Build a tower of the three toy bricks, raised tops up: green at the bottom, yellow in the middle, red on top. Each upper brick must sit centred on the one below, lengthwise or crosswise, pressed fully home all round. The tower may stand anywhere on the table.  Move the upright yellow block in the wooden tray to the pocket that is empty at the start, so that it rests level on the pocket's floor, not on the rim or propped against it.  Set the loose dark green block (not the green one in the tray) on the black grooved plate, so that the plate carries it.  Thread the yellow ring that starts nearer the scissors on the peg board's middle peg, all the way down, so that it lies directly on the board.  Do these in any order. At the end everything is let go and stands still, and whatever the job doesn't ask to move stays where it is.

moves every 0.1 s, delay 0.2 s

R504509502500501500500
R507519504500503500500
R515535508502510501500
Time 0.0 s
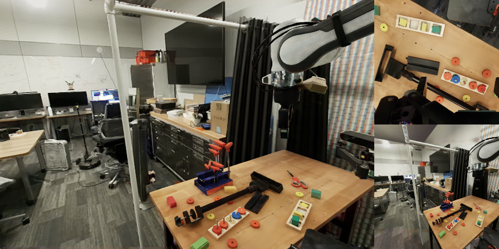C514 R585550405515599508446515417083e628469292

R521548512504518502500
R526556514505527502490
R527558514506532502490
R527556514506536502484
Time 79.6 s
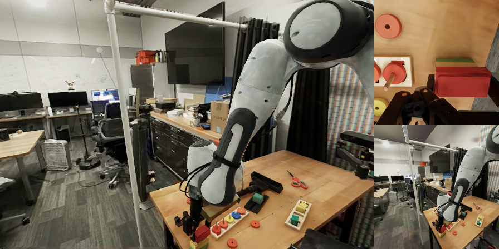C514 R508637389500600499422500437064e567481353

R498504500
R499504500
R499504500
R499504500
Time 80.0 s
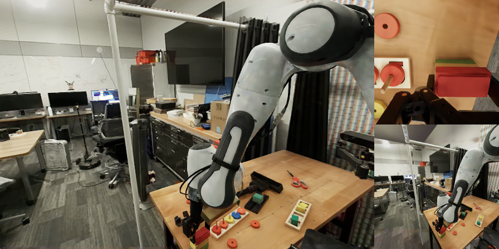C514 R508639389500600500422500437064e566482353

R499504500
R499504500
R499504500
R500503500
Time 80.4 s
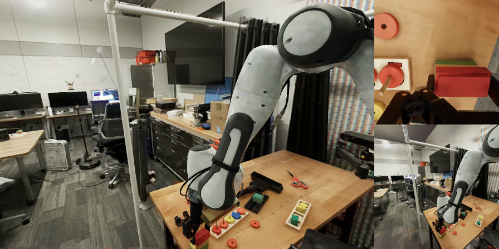C514 R508640389500600500422500437064e566483354

R500502500
R500502500
R500502500
R500502500
R500502500
R500502499
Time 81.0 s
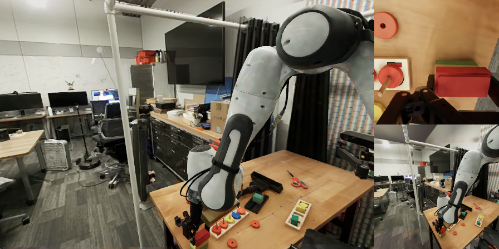C514 R508640389500600500422500437064e565483354

R500502499
R500502499
R501502499
R501502499
R501502499
R501502499
R501502499
R501502499
R500503499
R500503500
R500505500
R500506500
R500507500
R500508499
R500508499
R500508499
R500508499
R500508499
R500508499
R500508499
R500508499
R500508499
R500508499
R500508499
R500508499
R500508499
R500508499
R500503499
R500497499
R500493499
R500489499
R500481500
R500472500499501499490
R500467500
R501462500
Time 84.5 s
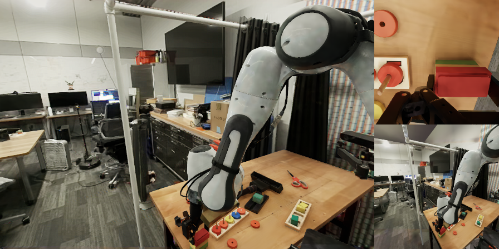C514 R507639390500600501422500437064e566482353

R502466499
R504472498
R505479496
R505483495
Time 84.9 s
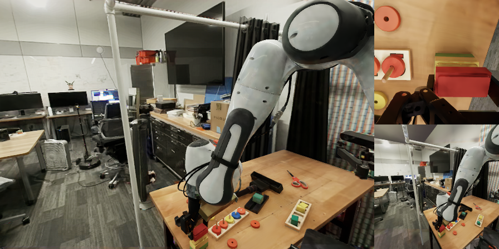C514 R506635391500600501423501437064e567481352

R505485494
R505485494
R505485495
R505487497
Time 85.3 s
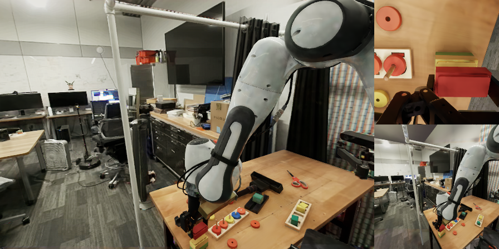C514 R506633390501600500422500438064e569479351

R504491498
R503496499
hold
R499503500
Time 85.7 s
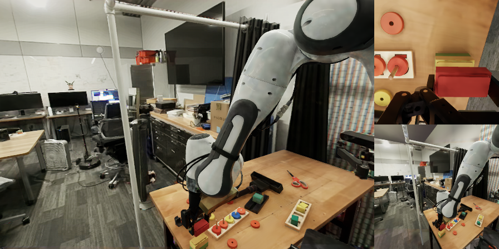C514 R508630390501600500422500438064e571478349

R498504501
R497503502
R497503502
R497503502
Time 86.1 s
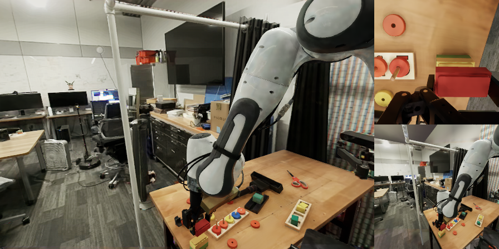C514 R508630389501600500422500438064e571477349

R497503502
R497503502
R497503502
R496506503
R496509504
R495511504
R495512505
R496513505
R497514506
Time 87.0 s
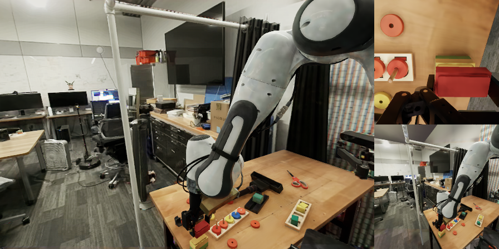C514 R508633389501600499422500438064e569479351

R498513505
R498512505
R498510504
R498508504
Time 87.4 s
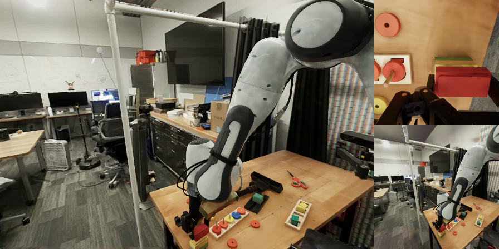C514 R507636390500600498421499438064e568481353

R498507504
R498506504
R498506504
R498505504
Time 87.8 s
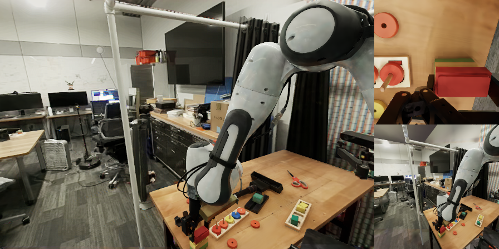C514 R507638390500600498421499438064e567482354

R498505504
R499505504
R499505504
R499505504
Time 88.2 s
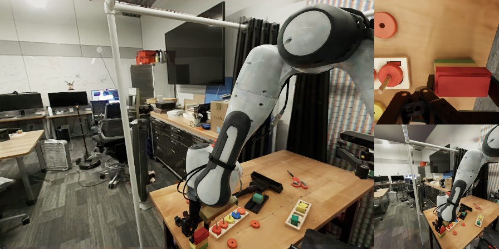C514 R507639390500600497421499438064e566483354

R499504504
R498504504
R499503504
R499503503
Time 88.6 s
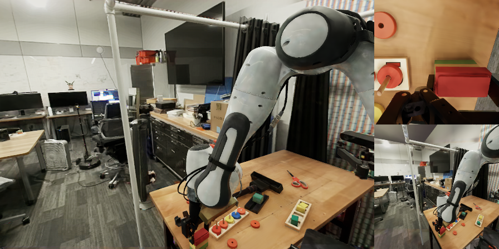C514 R507640390500600498421499439064e565484355

R499503503
R499503503
R499503503
R500503502
R500502501
R501502500
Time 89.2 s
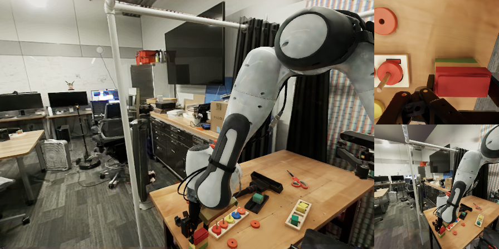C514 R507640391500600499422500437064e565484354

R501502500
R501502500
R501502500
R501502500
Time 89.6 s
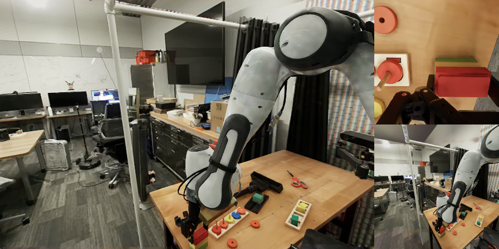C514 R507640391500600500422500437064e565484354

R501502500
R501502500
R501502500
R500500500
R500497500
R500493500
R500489500
R501481499
R503473497
R504467496
R505462495
R506466494
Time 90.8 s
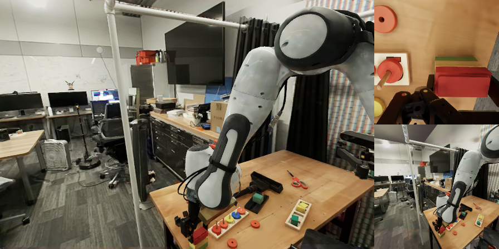C514 R506638391500600500422500438064e565483353

R507471492
R508478491
R508482490
R508483490
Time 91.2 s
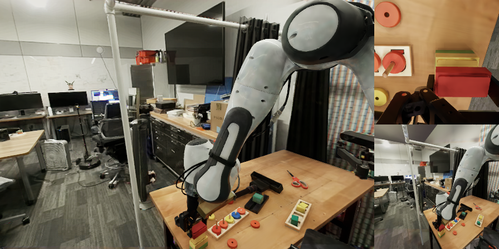C514 R506635392500600501422501437064e567481352

R507483491
R506483493
R504484496
R502488499
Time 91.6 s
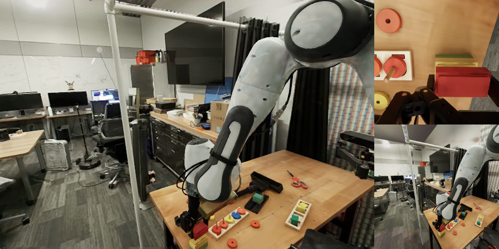C514 R507633390501600499421500438064e569479351

R500493501
R499499501
R498503502
R497504501
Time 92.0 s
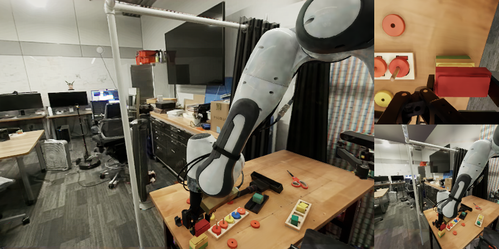C514 R508629389501600500422500438064e571477349

R497504502
R497504502
R497504502
R497504502
R497504502
R497503502
R496502503
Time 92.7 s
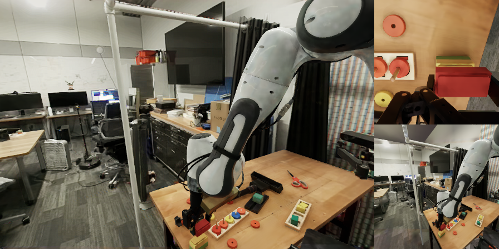C514 R508630389501600499422500438064e571477349

R497501503
R498500502
hold
hold
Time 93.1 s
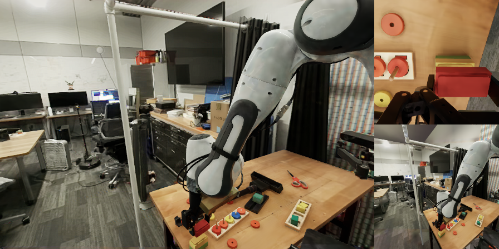C514 R508631390501600499422500438064e570478349

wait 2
R499503502
R498506503
R497509505
R496511507
R496514506
R497515505
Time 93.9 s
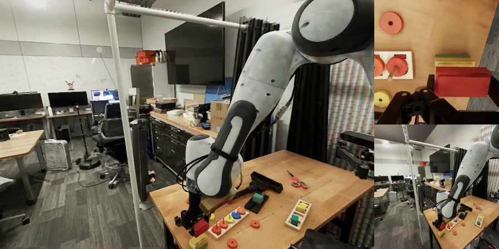C514 R507632390500600499422500438064e569479351

R497515504
R498513503
R498511502
R498508502
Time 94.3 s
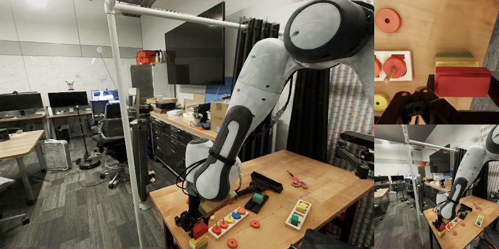C514 R507636391500600498421499438064e568481353

R499507501
R499506502
R499506502
R499506502
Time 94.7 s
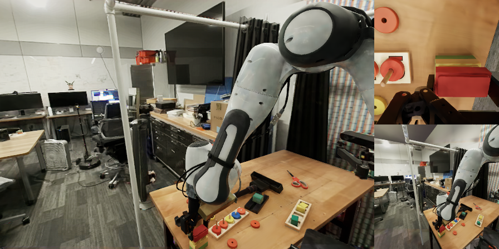C514 R507638391500600498421499438064e566483354

R499505502
R499505501
R499505501
R499505501
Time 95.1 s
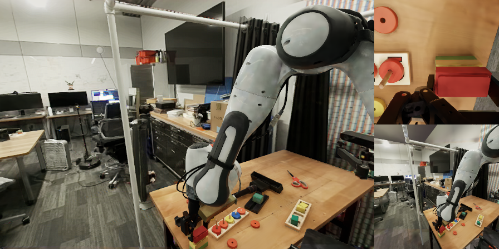C514 R506639391500600498421499439064e566484355

R499505502
R499504502
R499503502
R500502502
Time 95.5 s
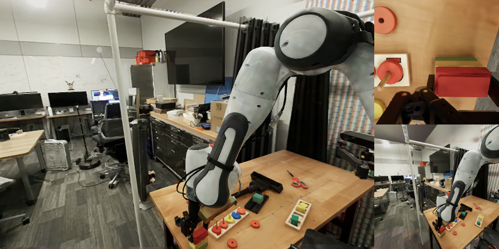C514 R506640391500600498421499438064e565484355

R500502501
R500502501
hold
hold
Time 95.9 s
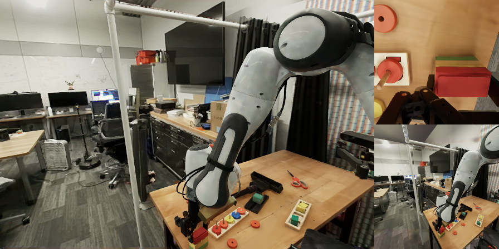C514 R506640391500600499422500437064e565484355

hold
hold
hold
hold
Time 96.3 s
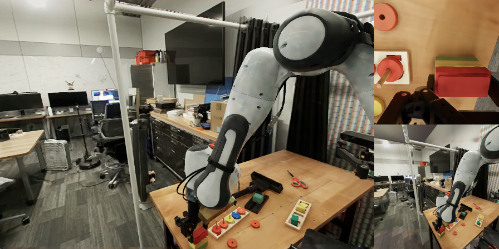C514 R506640392500600500422500437064e564484355

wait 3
R500502500
R500503500
R500505500
R500506500
R500507500
R500508500
R500507500
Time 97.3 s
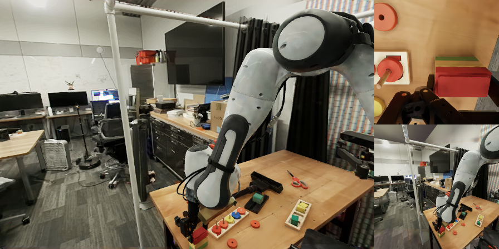C514 R506641392500600500422500438064e564485355

R500504499
R500504499
R500504499
R500504499
R500504499
R500504499
R500504499
R500504499
R500504499
R500504499
R500504499
R500504499
R500502499
R500499499
R500499499500499500514
R500499499500499500514
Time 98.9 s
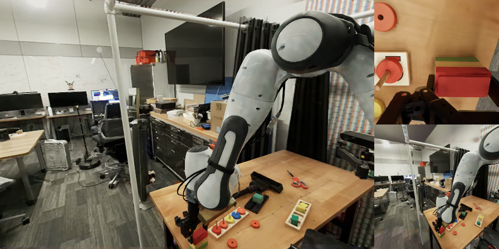C514 R506641392500600500422500438064e564485355

R500499499500499500514
R500499499500499500511
R499497500
R498495501
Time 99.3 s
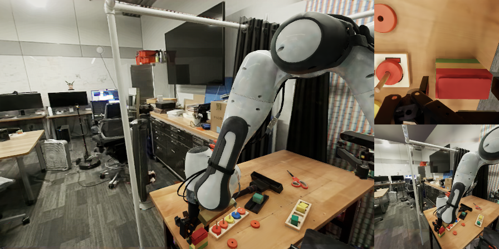C514 R507642391501600499422500438077e564485355

R498494501
R499495500
R500495499
R501496499
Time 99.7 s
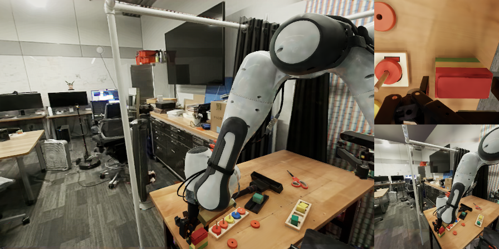C514 R506642392500600500422500438077e563486355

R502496499
R502488499
R502481499
R503474498
R505469496
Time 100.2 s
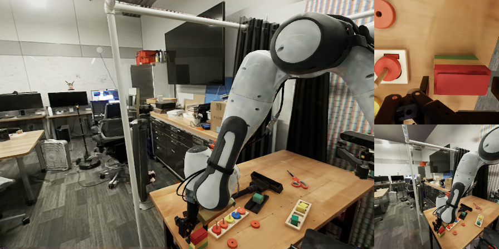C514 R505641393499600501422500437077e564484355

R507464493
R508460492
R509464492497501500505
R509468492497502500505
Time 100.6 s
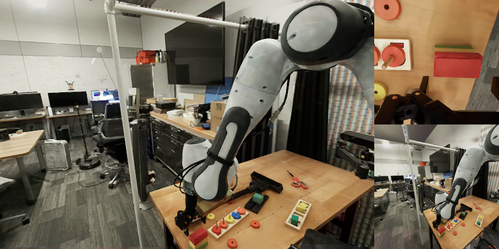C514 R504632394500600502423501436077e568480351

R508480492497502500505
R508490491497502500500
R506498491497501500500
R506501491496502500500
